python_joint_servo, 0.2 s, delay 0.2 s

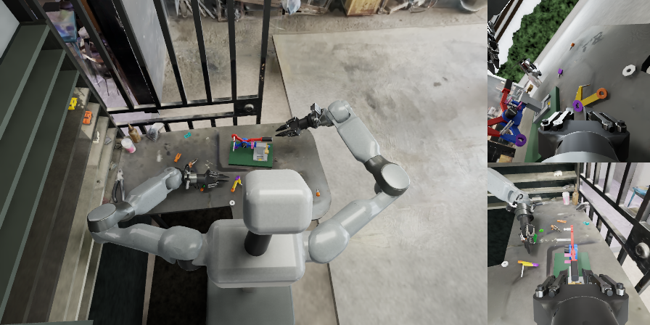R joints 40 33 -71 75 61 -17 -70, 571 -141 228, 9 78 -62, 99 -11 0, 28. L joints -8 -18 68 -102 -6 -37 18, 416 112 46, 16 -90 -40, -65 20 -73, 20. Camera -184 39 1283, 49 -1 -87, -2 -100 0
right.servo_j([0.703, 0.584, -1.232, 1.302, 1.063, -0.292, -1.222])
right.gripper.move(0.028)
left.servo_j([-0.137, -0.313, 1.186, -1.776, -0.108, -0.640, 0.307])
left.gripper.move(0.020)

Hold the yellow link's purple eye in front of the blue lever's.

right.gripper.move(0.029)
left.servo_j([-0.146, -0.292, 1.182, -1.778, -0.114, -0.660, 0.320])
